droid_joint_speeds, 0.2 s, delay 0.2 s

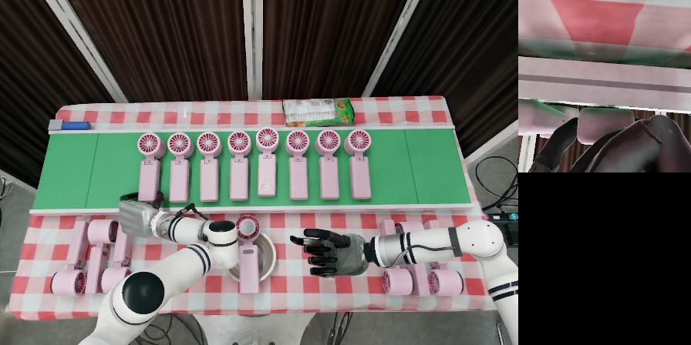R joints 28 -93 74 -66 119 76 -91, 339 -82 221, 54 76 36, -5 46 -89, 44, tips -30 95 116, -47 130 134, -42 84 79, -49 82 58, -69 84 49. L joints -83 -124 -25 -25 -47 89 6, 468 285 61, 90 0 -44, -4 100 -8, 45, tips 17 94 118, 37 130 140, 40 86 94, 46 86 65, 62 90 52. Camera 209 -6 889, 37 1 -93, 3 -100 0

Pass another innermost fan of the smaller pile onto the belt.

[0.00, 0.00, 0.00, 0.00, 0.00, 0.00, 0.00, 0.52, 0.000, 0.000, 0.000, 0.000, 0.000, 0.000, 0.000, 0.000, 0.000, 0.000, 0.000, 0.000, 0.000, 0.000, 0.000, 0.01, 0.04, -0.01, -0.04, -0.01, 0.00, 0.02, 0.42, 0.000, 0.000, 0.000, 0.000, 0.000, 0.000, 0.000, 0.000, 0.000, 0.000, 0.000, 0.000, 0.000, 0.000, 0.000]
